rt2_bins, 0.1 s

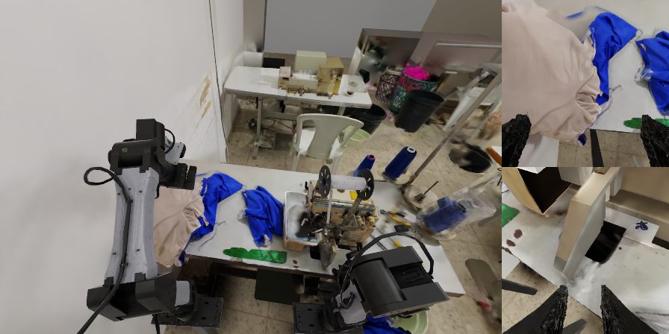R 139 -278 42, 66 43 -62, 46 -88 -13, 30. L 276 265 324, 49 2 -87, -1 -100 -3, 94. Camera -127 30 817, 69 2 -72, 5 -100 2

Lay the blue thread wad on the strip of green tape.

0 137 123 127 124 121 123 178 128 128 128 128 128 128 0
